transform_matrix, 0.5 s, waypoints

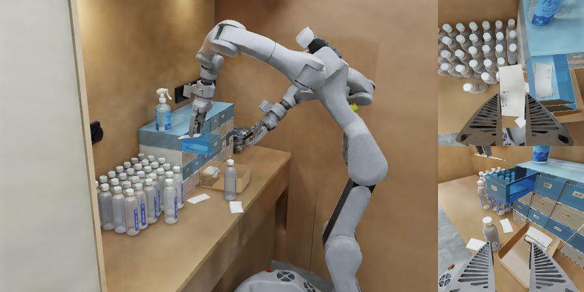R 260 -302 262, 67 36 -65, 48 -88 0, 77. L 483 -67 373, 24 -10 -97, -38 -93 1, 51. Camera 124 1776 991, 13 -93 -34, -99 -14 0
right matrix: 0.568 0.477 0.671 0.260 0.309 -0.879 0.362 -0.302 0.762 0.002 -0.647 0.262; gripper: 0.077
left matrix: 0.896 -0.377 0.235 0.483 -0.363 -0.926 -0.104 -0.067 0.257 0.008 -0.966 0.373; gripper: 0.051

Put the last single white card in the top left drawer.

right matrix: 0.567 0.478 0.671 0.259 0.311 -0.878 0.363 -0.302 0.763 0.002 -0.647 0.262; gripper: 0.076
left matrix: 0.843 -0.505 0.184 0.475 -0.485 -0.863 -0.144 -0.159 0.232 0.032 -0.972 0.379; gripper: 0.048
